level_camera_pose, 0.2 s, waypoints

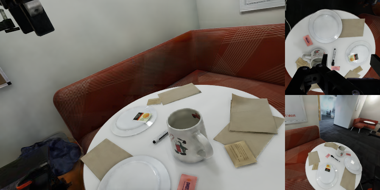R -156 -13 266, -4 99 14, -67 -13 73, 79. Camera 367, -13 44 89, 96 29 0
R461497316496599514433487573079

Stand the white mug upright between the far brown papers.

R468506322495599512430488570073
